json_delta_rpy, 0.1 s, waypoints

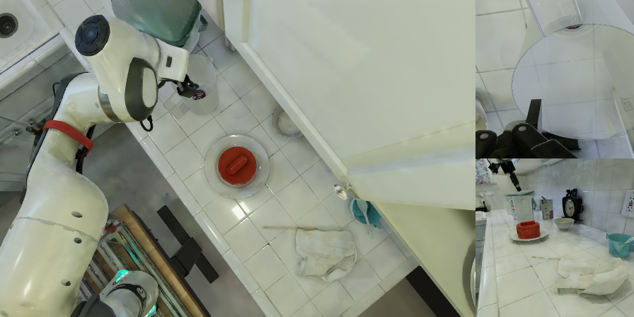R 578 373 236, 34 -5 -94, 17 99 1, 78. Camera 485 52 1015, 7 8 -99, 77 -63 0

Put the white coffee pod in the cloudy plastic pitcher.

{"arm": {"position": {"x": -38.9, "y": -1.2, "z": 40.2}, "rotation": {"roll": -0.3, "pitch": 0.2, "yaw": -0.3}, "grip": 1.00}}
